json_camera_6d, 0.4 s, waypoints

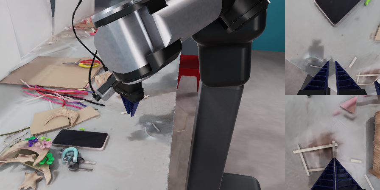R -53 -26 1050, -10 89 45, -52 -43 74, 4. L -41 60 821, -1 87 50, -65 -38 66, 17. Camera 520, 0 -87 -50
{"right": {"position": [-0.053, -0.026, 1.050], "rotation": [-0.851, 0.159, -0.501, -0.517, -0.427, 0.742], "gripper": 0.004}, "left": {"position": [-0.041, 0.060, 0.821], "rotation": [-0.758, 0.322, -0.567, -0.652, -0.382, 0.655], "gripper": 0.017}}

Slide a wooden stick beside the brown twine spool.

{"right": {"position": [-0.051, -0.022, 1.048], "rotation": [-0.794, 0.263, -0.549, -0.607, -0.399, 0.687], "gripper": 0.000}, "left": {"position": [-0.041, 0.060, 0.821], "rotation": [-0.758, 0.322, -0.567, -0.652, -0.382, 0.655], "gripper": 0.019}}
